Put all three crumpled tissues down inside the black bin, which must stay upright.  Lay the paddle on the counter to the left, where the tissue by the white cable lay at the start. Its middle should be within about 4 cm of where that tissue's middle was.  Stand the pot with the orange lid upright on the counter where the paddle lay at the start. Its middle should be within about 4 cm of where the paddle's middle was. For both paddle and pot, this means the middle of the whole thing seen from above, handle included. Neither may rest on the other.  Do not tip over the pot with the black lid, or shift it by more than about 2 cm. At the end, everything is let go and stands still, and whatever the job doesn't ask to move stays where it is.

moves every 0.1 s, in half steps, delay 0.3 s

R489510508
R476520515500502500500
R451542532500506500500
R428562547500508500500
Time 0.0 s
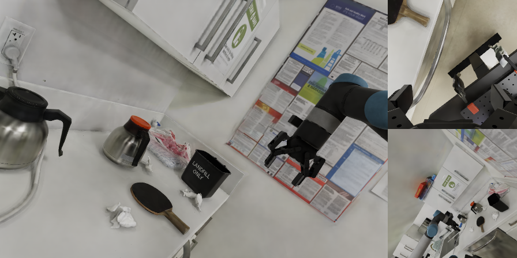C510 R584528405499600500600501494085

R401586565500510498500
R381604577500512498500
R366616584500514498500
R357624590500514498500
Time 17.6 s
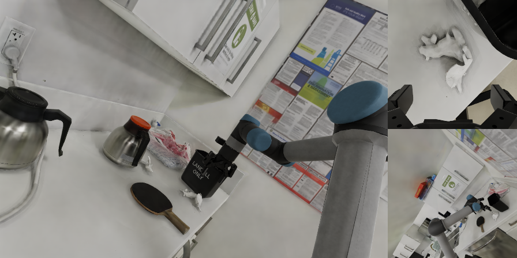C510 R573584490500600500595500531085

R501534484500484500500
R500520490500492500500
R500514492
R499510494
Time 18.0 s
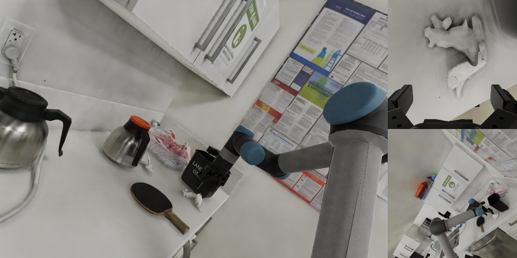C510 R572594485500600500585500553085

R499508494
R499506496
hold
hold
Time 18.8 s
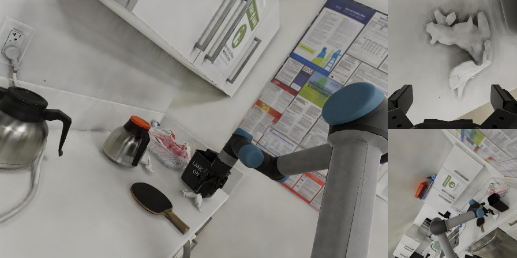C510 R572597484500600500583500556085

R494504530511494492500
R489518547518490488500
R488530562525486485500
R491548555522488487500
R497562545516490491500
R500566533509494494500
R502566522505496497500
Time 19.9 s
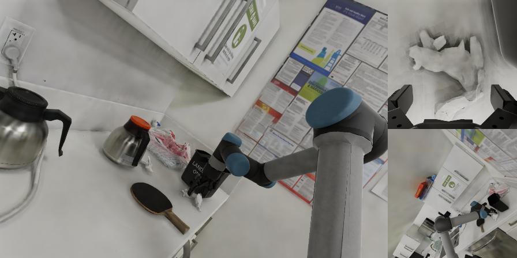C510 R571607492507599511579488560085

R501502504500500500460
R503500504500500500460
R503498504500500500460
R503498504
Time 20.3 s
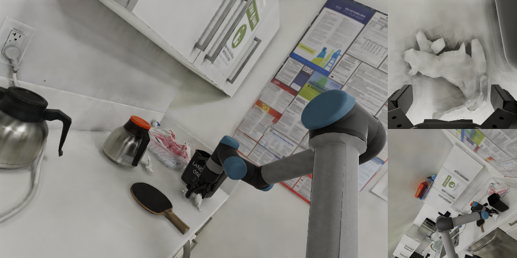C510 R571610493507599512579487560085

R503498504500500500460
R502500502500500500460
R502500500500502500463
R502500500500502500466
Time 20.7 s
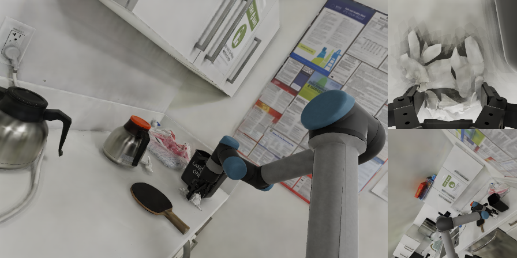C510 R571610493507599512579487561055

R500500500500502500471
R500500500500500500482
hold
hold
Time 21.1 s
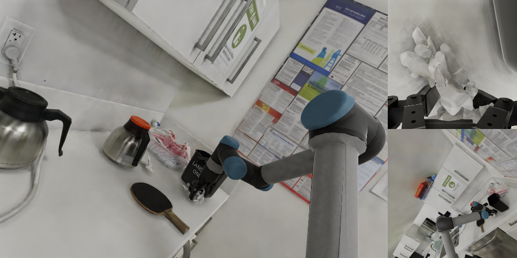C510 R571610493507599512579487561025

hold
hold
hold
hold
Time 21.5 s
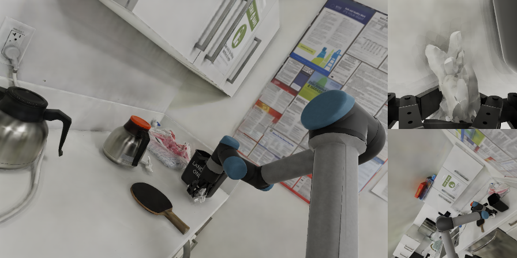C510 R571610493507599512579487560014

hold
hold
hold
hold
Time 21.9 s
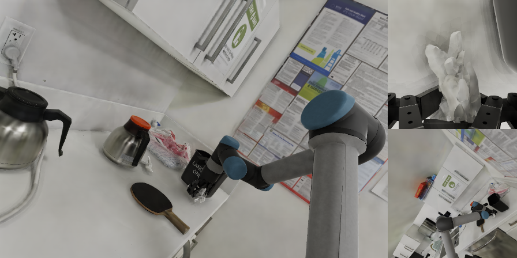C510 R571610493507599512579487560014

hold
hold
hold
hold
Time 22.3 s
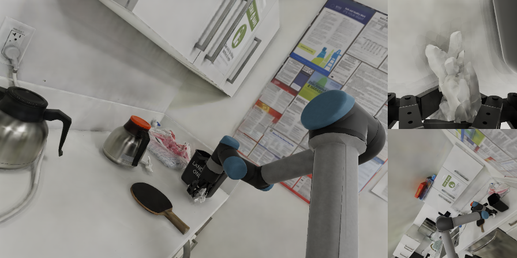C510 R571610493507599512579487560014

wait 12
R499480496
R497462495
R494416489498506502500
R491374484498510502500
R488330480495522505500
R485298476491532508500
R485276475490542510500
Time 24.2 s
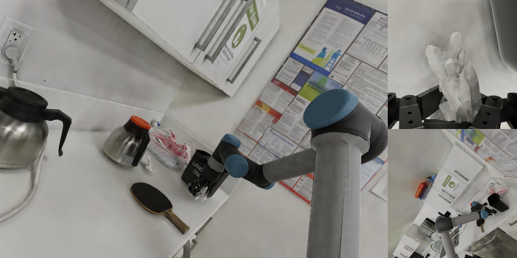C510 R571606493507599511579488560014

R483264475488548511500
R489270508488568513500
R496278542488584513500
R508328600492604512500
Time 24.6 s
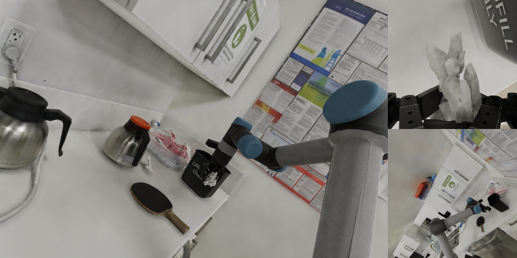C510 R570585490505600507586492551014

R520374649494616509500
R527426676497618505500
R530464690498614502500
R529486666498596502500
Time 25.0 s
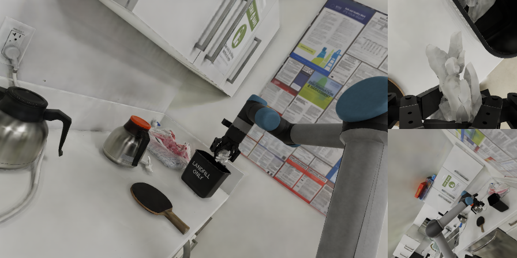C510 R569560495502600501598498522014

R523498638500578500500
R518502592500552500500
R511502557500532500500
R508502529500518500500
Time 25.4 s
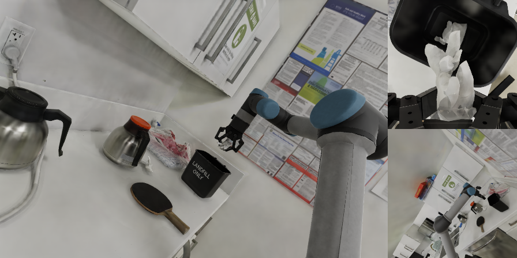C510 R572553516500600500597500476014

R505500515500510500500
R505500507
R505500503
hold
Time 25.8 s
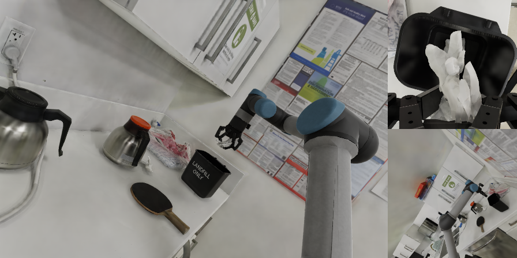C510 R573553525500600500592500460014

hold
hold
hold
hold
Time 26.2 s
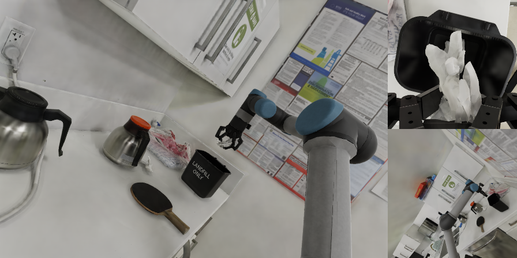C510 R573553526500600500591500458014

hold
R498520498
R498538498
R498578498
R498612498
R498642498
R498662498
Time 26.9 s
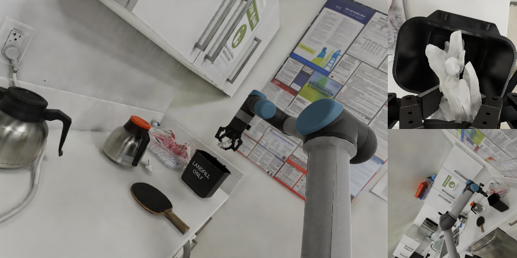C510 R574555526500600500591500458014

R498672498
R497678496
R497666496
R497654496
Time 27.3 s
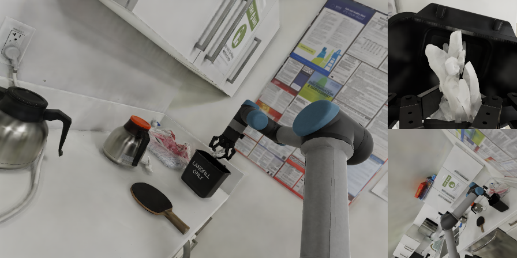C510 R574570526500600500591500458014

R497630496
R497610496
R497578496498500500540
R497552496498500500540
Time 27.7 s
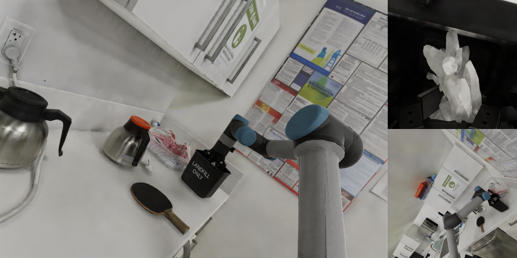C510 R574589526500600500591500458014

R497530496498500500540
R497518496498500500540
R497510496500500500540
R497506496500500500540
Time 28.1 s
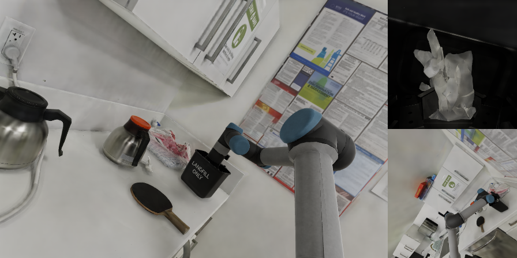C510 R574599526500600500591500458019

R498504498500500500533
R498500498500500500531
R498500498500500500523
R498498498500500500511
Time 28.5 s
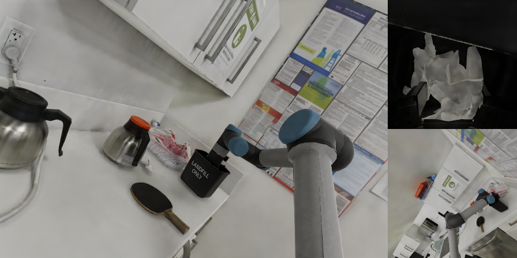C510 R574601526500600500591500458058

hold
hold
hold
hold
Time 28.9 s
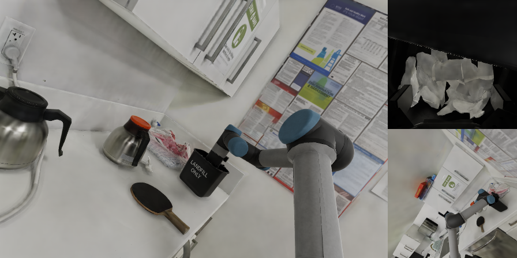C510 R573602525500600500591500458085

hold
hold
hold
hold
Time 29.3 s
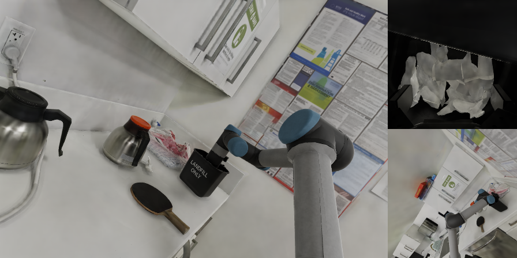C510 R573602525500600500591500458085

hold
hold
hold
hold
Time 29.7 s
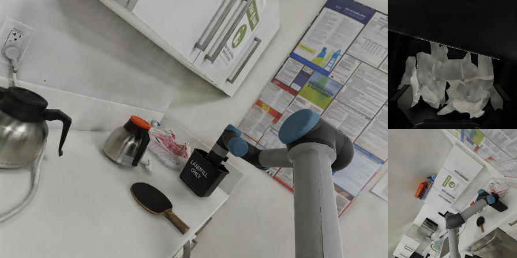C510 R573602525500600499591500458085

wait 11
R500482502
R500466502
R500426502
R500392502
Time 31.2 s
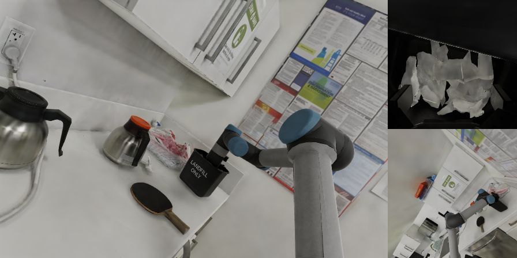C510 R573601525500600500591500458085

R500352502
R500322502
R476314491502514510500
R451312481505528517500
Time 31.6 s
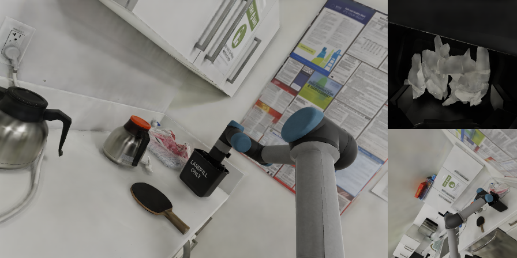C510 R573594526500600499591500458085

R405358466508554529500
R366404453510576539500
R341474450506596531500
R327530453502608522500
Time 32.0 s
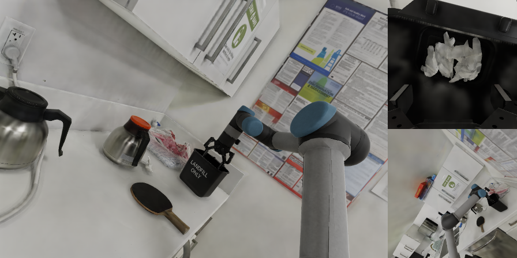C510 R571573525497600500588503453085

R327576459494614509500
R328608465487616498500
R331630469482618491500
R333642470481618485500
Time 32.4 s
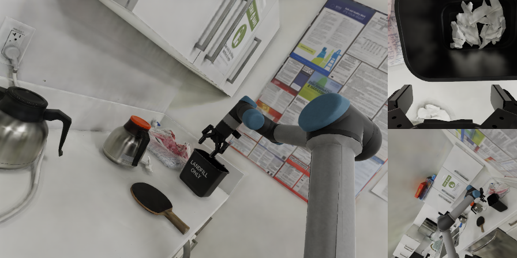C510 R553566520486599507565515425085

R344640474481610485500
R354634476481604485500
R382612479483584487500
R405594482485568489500
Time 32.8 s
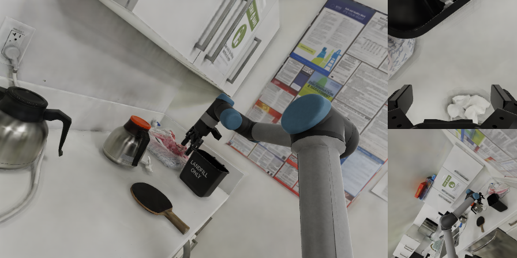C510 R533579516491599507522508403085

R436566486490546492500
R462546491495528495500
R480530494497514496500
R491520496498506498500
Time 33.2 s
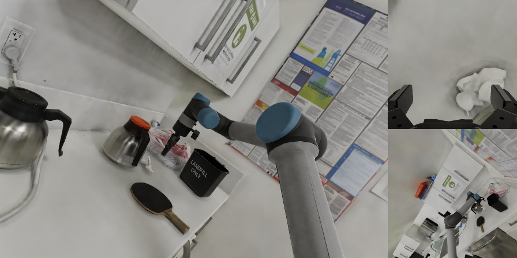C510 R518592514498600502485501401085

R497516496
R500514498
R500512498
R500508500
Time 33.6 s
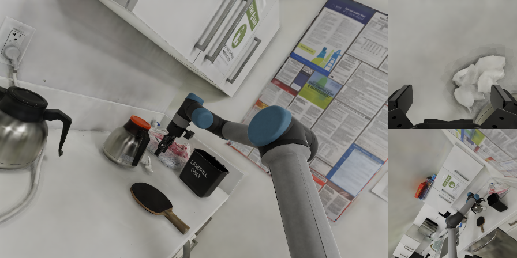C510 R514595513499600500476500403085

R500504500
hold
hold
hold
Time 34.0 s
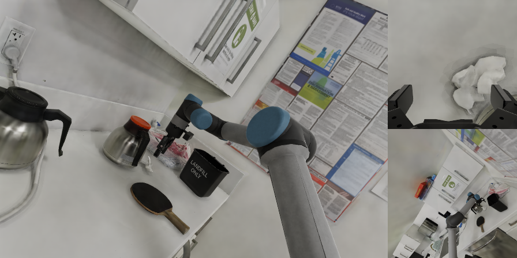C510 R514597513500600500476500403085

hold
R498498498498508500500
R497500496496518503500
R493502493491536506500
R490506492487554507500
R487508488484572509500
R485510487480586512500
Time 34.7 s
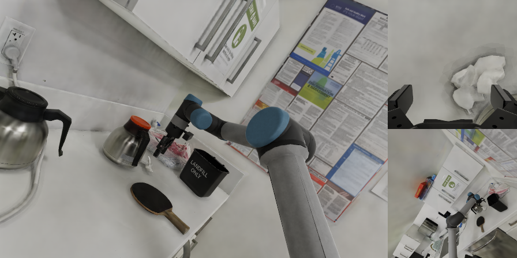C510 R514597513499600499473499404085

R485522487480584512500
R485534487482576510500
R487552488485556507500
R492570489491536504500
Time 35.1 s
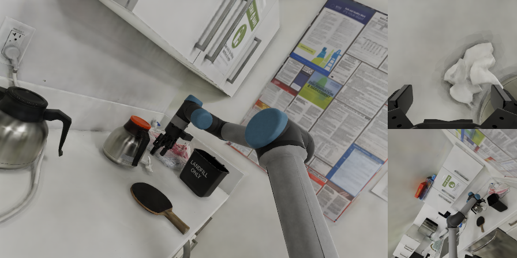C510 R512598511495600494449492414085

R494574491495520503500
R496576493496510501500
R499558494
R500500500500500500500
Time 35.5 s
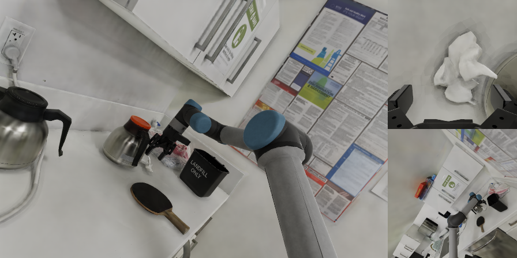C510 R510602510489599490430485430085

R500500500
R500492500
R500490500
R500490500
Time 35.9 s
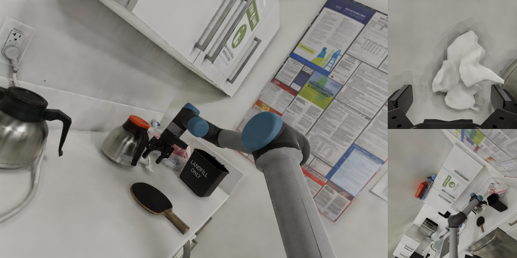C510 R510606509488599489428484432085

R500490500
R503472504
R505454507
R520428498502482500489
R533406489504466499489
R546420466508434500489
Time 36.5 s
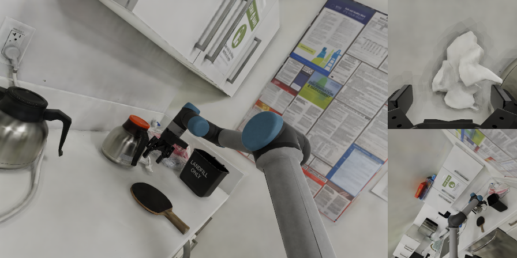C510 R510605509488599489429484432085

R558440445510408500490
R567464425512386500500
R571482415512374500500
R571490408514366499500
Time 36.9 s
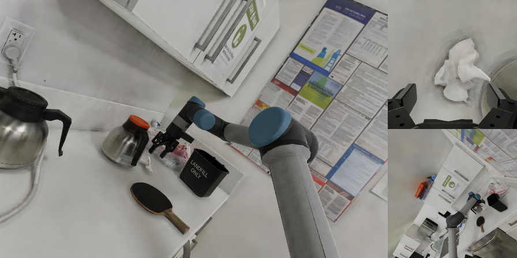C510 R512596508490599489438485423075

R573496404514364499500
R570498402514362499500
R567500399512362500500
R565502397512360500500
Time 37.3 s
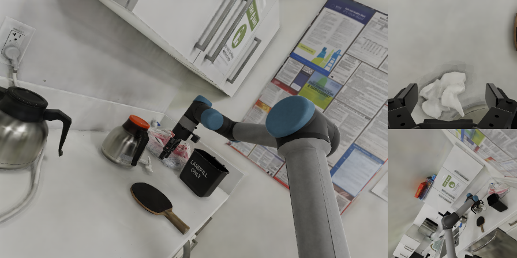C510 R520592498495599491484490402074

R563502396510360500500
R560504394509360502500
R558506393509360502500
R558508391507360503500
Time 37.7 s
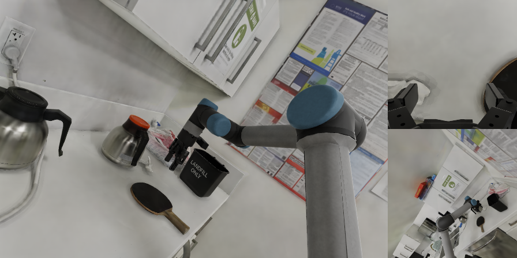C510 R528592486499600495540496409074

R555510389506360501500
R553512387504360501500
R551512386504360501500
R548514384502360500500
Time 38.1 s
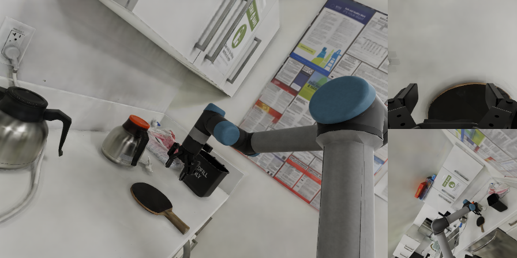C510 R535592474500600498584499446074

R548514382502360500500
R546516381502360500500
R546516381500360500500
R544516385500366500500
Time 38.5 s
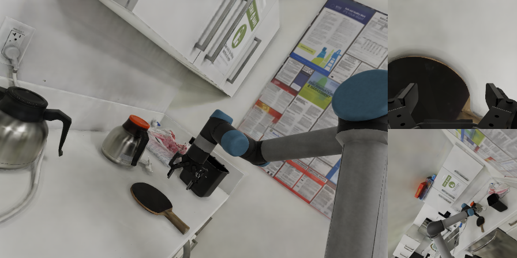C510 R541593461500600500600500502074

R542516392500372500500
R535514409500394500500
R528512425500414500500
R518508449500442500500
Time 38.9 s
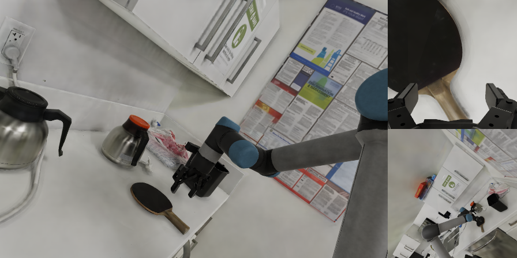C510 R547594447500600500583500556074

R512506467500464500500
R507504482500482500500
R504504489500490500500
R501504494
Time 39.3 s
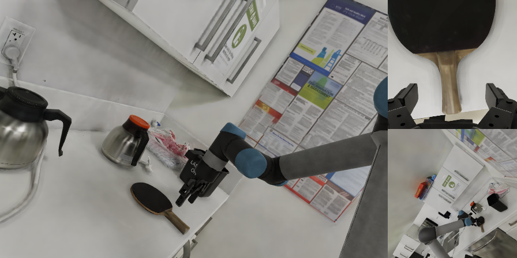C510 R550595438500600500556500583074

R501504496
hold
hold
hold
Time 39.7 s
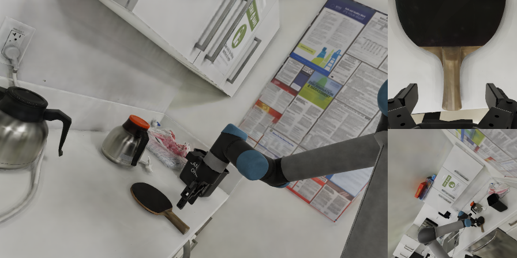C510 R551596436500600500551500586074

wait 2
R498518500
R498534500
R498556500500502498492
R498574500498502498492
R500578500498502498492
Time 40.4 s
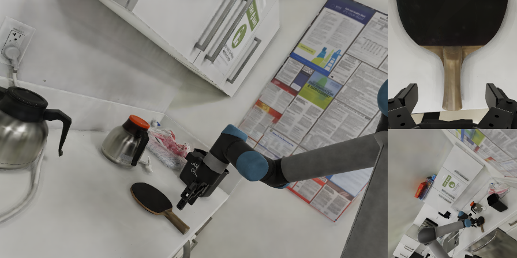C510 R551596436500600501550500587074

R500578500
R502558500
R502540500
R502524500
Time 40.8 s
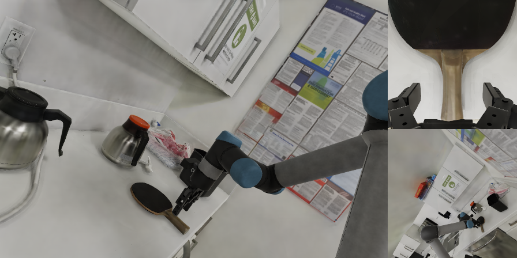C510 R550604436500600500550500587067

R502514500
R502508500500502500460
R502504500500502500460
R500502500500502500460
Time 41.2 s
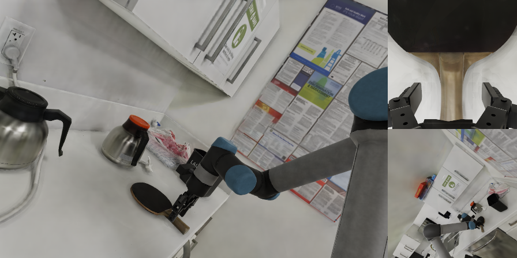C510 R550609436500600500550500587066

hold
R500498500500500500460
R500498500500500500460
R502492498500500500465
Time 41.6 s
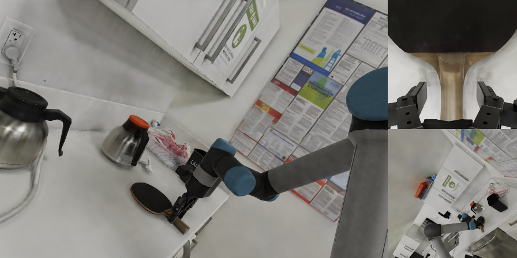C510 R550610436500600500551500586048

R502492500500500500465
R502474500500500500465
R502458500
R500442500
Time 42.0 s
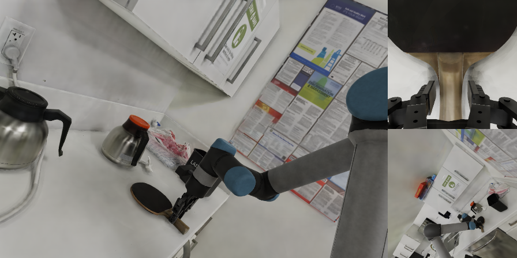C510 R550610436500600500551500586035

R500432502
R499442504
R499456504
R499470506
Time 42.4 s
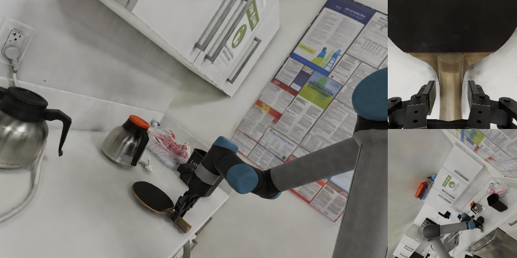C510 R551607435501600499551500586035

R497480507
R497486507
R497488507
R499490506
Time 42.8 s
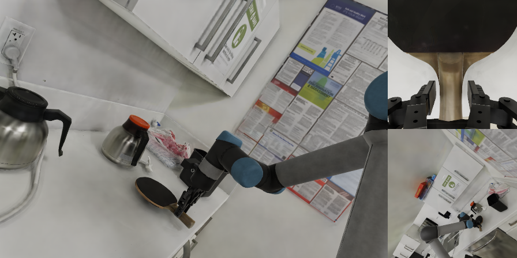C510 R551602435501600499551501586035

R499492504
R500496502
hold
hold
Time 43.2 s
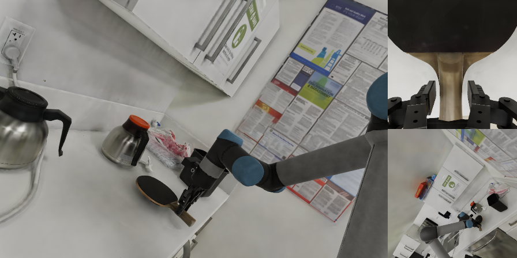C510 R551601435500600500551500586035

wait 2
R491502485
R480502471
R459502439
R439502410
R416502376
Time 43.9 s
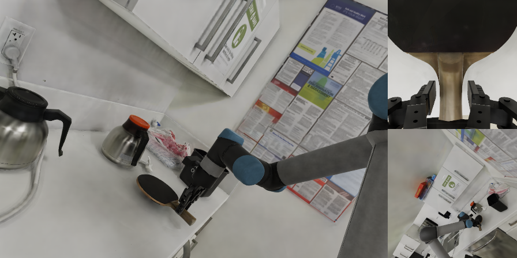C510 R550600435500600500551500586035

R399502351
R392502338500498500490
R387502331
R400510349
